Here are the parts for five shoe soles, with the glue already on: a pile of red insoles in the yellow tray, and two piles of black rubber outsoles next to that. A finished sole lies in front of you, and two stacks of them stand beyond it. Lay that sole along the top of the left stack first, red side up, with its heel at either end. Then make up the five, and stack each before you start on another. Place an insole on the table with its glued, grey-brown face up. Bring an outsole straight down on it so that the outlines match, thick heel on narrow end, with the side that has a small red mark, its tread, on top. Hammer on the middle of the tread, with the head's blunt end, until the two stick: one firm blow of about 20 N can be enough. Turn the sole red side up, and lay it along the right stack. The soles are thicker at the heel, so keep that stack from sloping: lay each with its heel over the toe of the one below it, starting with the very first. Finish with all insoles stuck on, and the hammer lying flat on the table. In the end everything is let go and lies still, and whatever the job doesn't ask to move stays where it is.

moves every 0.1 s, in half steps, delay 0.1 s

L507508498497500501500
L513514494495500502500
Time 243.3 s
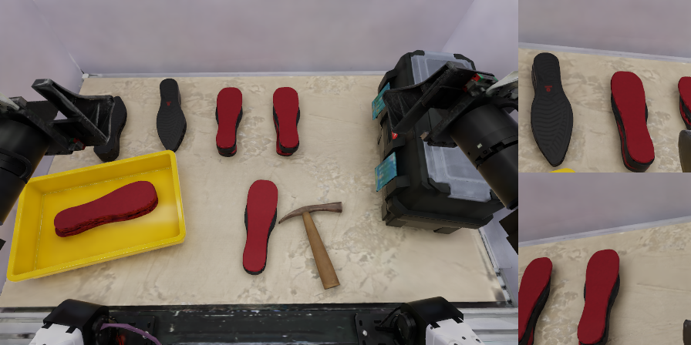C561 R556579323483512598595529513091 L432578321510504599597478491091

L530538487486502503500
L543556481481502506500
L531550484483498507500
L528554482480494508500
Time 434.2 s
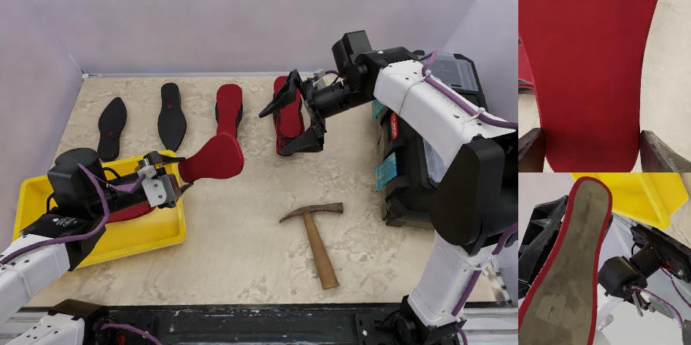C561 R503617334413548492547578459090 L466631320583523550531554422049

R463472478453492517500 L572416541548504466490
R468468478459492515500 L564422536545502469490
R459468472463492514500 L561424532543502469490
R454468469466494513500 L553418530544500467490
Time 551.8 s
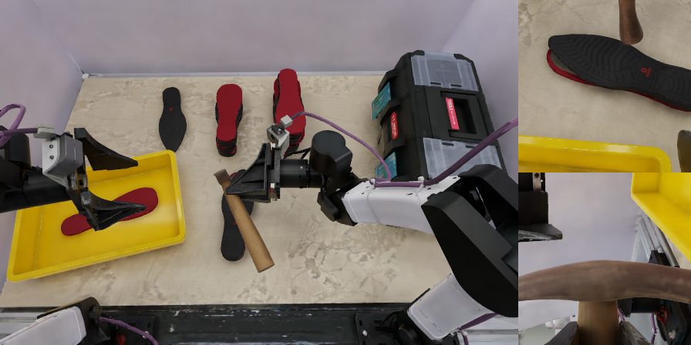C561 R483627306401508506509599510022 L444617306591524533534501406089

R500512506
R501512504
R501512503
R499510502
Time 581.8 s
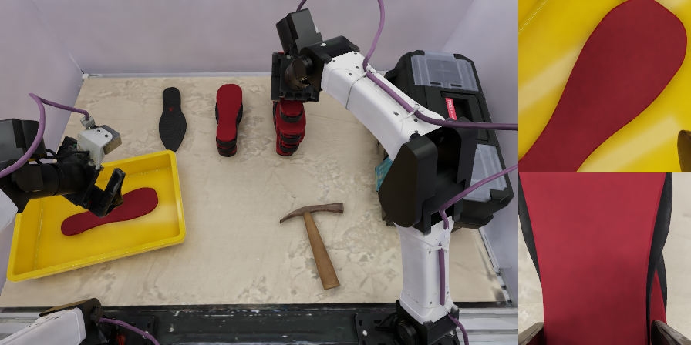C561 R518635375496577563600505500056 L411644315521584550582513444090

R512506485496502488490 L438546454462550523500
R509504486495500490490 L443544452461554520500
R507502492498500493490 L447542451460554517500
R506500496 L469534457467542509500
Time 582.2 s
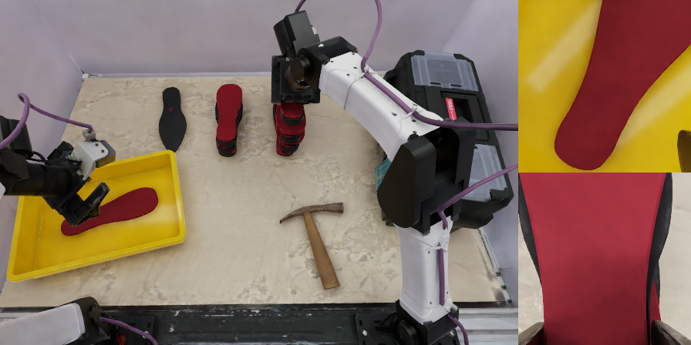C561 R519636373500579562600500500056 L400649312518592535566515426090

R504498499 L474532459468538506500
L478530460471534504500
L477528462471532504500
L485526465474524501500
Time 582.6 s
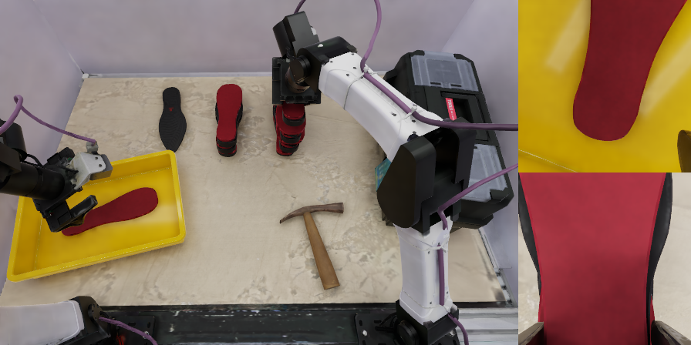C561 R520636373501579562600499500056 L393651310515596525552514416090

L489524466475520499500
L493522468476518496500
L494522470476516496500
L496522469476514496500
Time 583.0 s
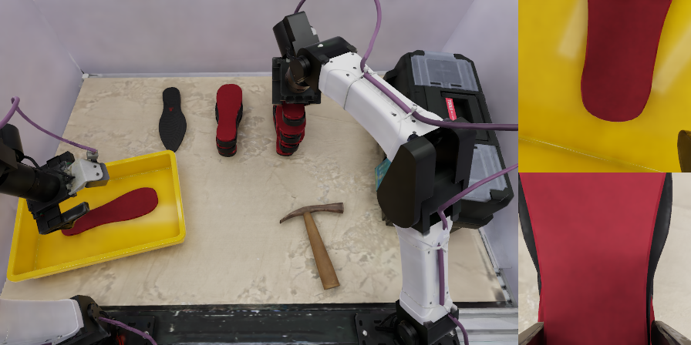C561 R520636373501579562600499500056 L390653309513597520543512411090

L500522470477512494500
L500520470477510494500
L498520470477510494500
L504518472479508493500
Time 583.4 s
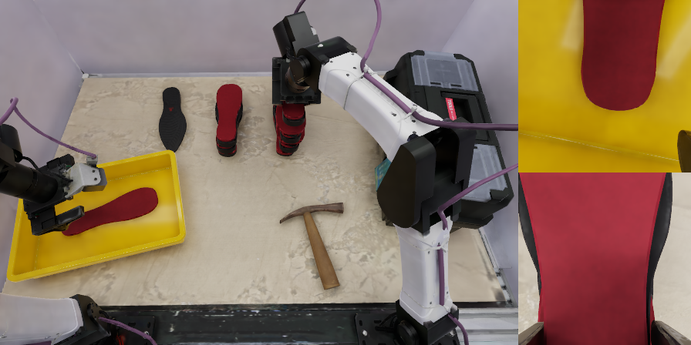C561 R520636373501579562600499500056 L387654308511598516538510408090

L508518471480504491500
L514516473483502489500
L516516474483500489500
R499494502 L516516474483500489500
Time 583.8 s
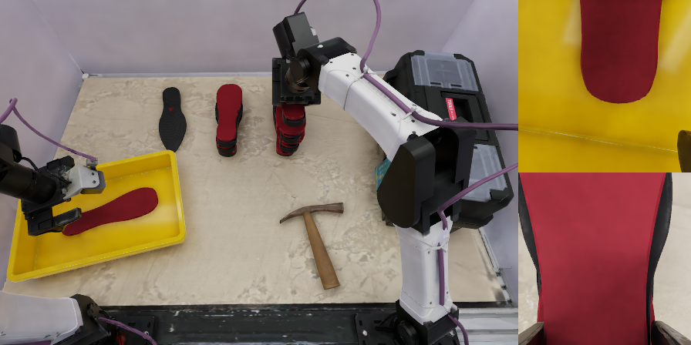C561 R520637373501579562600499500056 L386654308510598515535510407090

R499494502 L516516474483498488500
R499494502 L514514478485498488500
R500494500 L512508483488498491500
R499494502 L510502491494500494500
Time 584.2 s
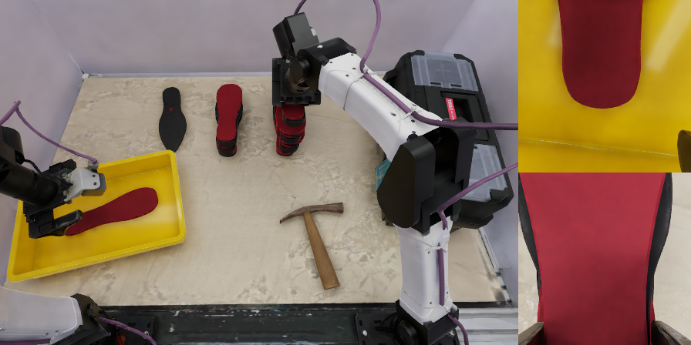C561 R520637373501579562600499500056 L387656305513599508536503407090

R500494500 L508500495
R498494499 L505500498
R498494499 L504500501
R500494500 L503500503
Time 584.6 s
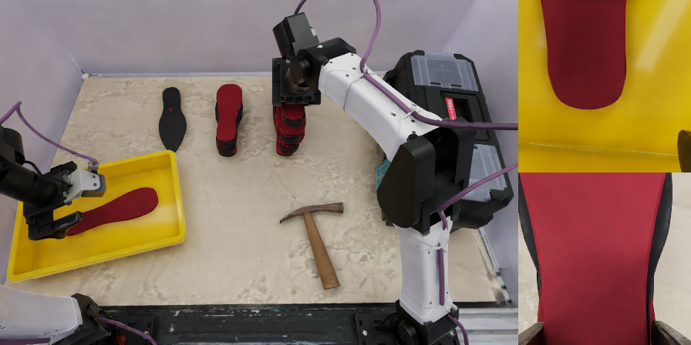C561 R520637373501579562600499500056 L388656304515599506536500407090

R500496500 L503500503
R500496500
R500496500
R500496500
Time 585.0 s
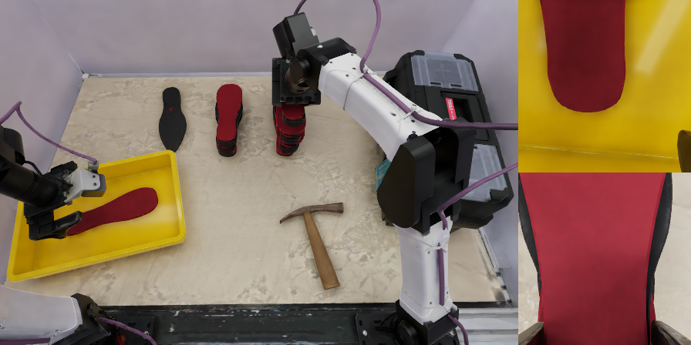C561 R520637373501579562600499500056 L388656304516599507536501407090

R500496500
R497502501
R497512501500502500490
R497522501
R498530499
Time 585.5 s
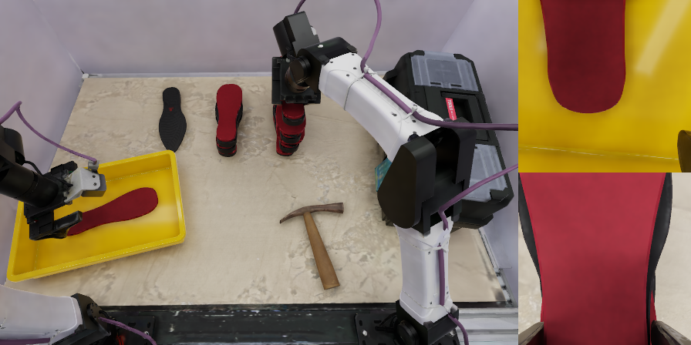C561 R519637373500578562600500500056 L388656304516599507536501407090

R497532497
R496530499
R496522501498502499490
R496522501
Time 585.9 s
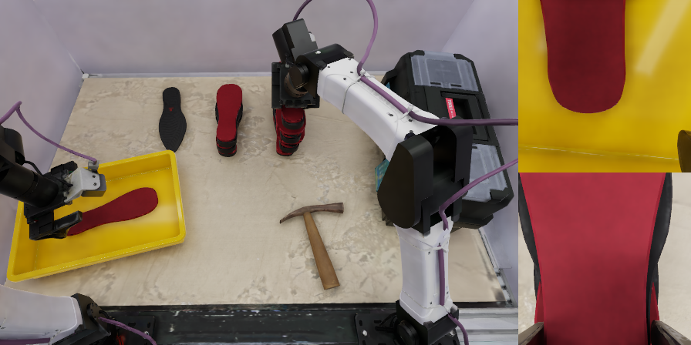C561 R520640373501579562600499500056 L388656304516599507536501407090

R496524501
R496524501
R497522497
R497520497
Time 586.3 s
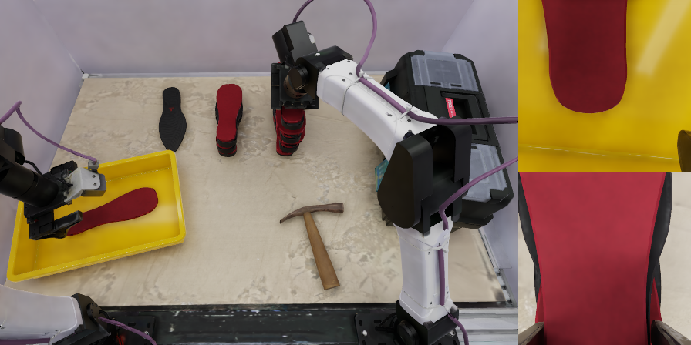C561 R519641374500578562600499500056 L388656304515599507536501407090

R497520497
R497520497
R497518497
R497518497
R499518497
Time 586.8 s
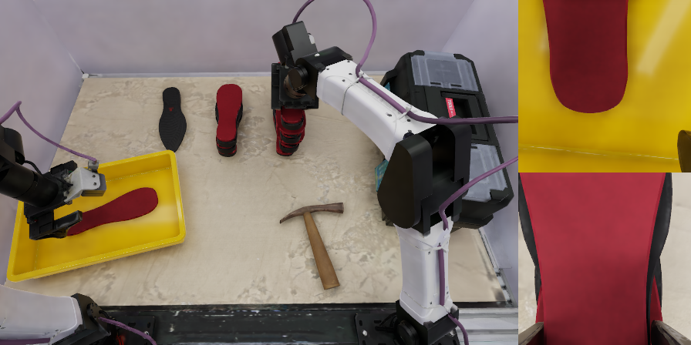C561 R519641374500578562600500500056 L388656304515599507536501407090

R499516497
R501516498
R502514501
R502512501
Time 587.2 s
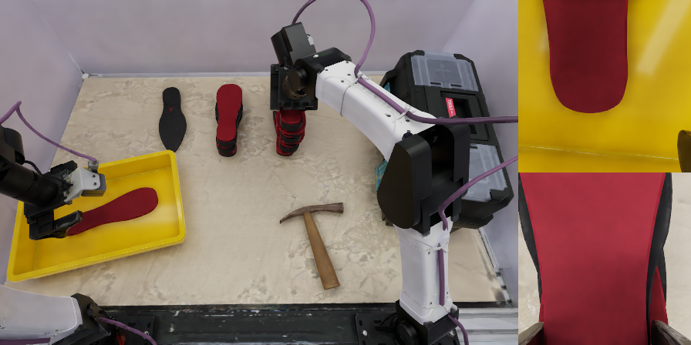C561 R519641373500579562600500500056 L388656304515599507536501407090

R502512501
R502512501
R502510501
R502508501
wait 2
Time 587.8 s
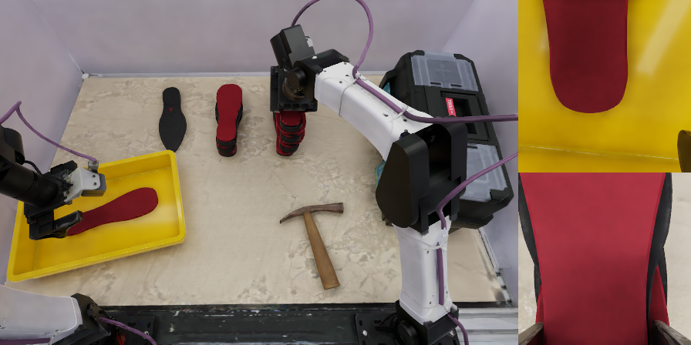C561 R519643373501579561600499499056 L388656304515599507536501407090

hold
R500500500500500500535
R500500500500500500535
R502502501500500500533
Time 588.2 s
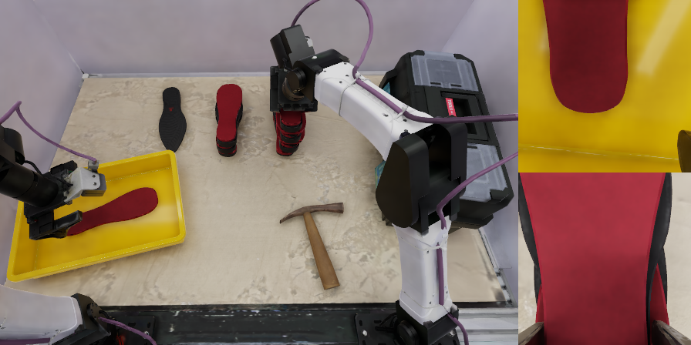C561 R519642374501579562600499499087 L388656304515599507536501407090

R501502496
R501504496
R502504494
R502504494
R502498494 L502508501500500500490
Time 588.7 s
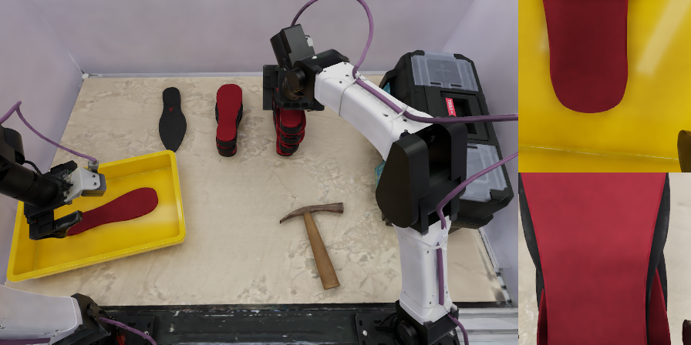C561 R519642374501578562600499499090 L388656304515599507536501407090

R502494494 L505514504500500500490
R502478494 L508526507500502500492
R501462496 L509536512
R501440496 L508550513
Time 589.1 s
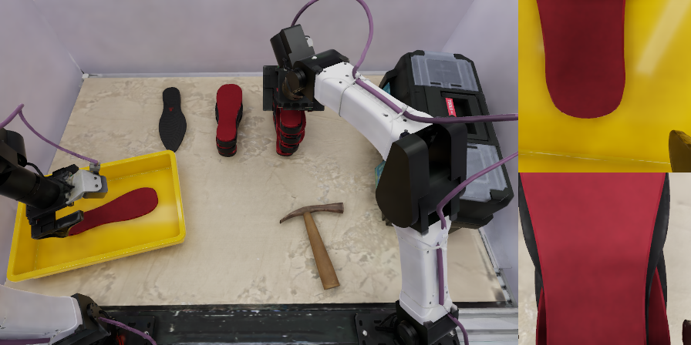C561 R519642373502579561600499499090 L389658304515599507536501407080

R498420499 L508562513
R502422490499498502500 L506562513
R504434476497496503500 L503554514
R509454450494492511500 L501538515
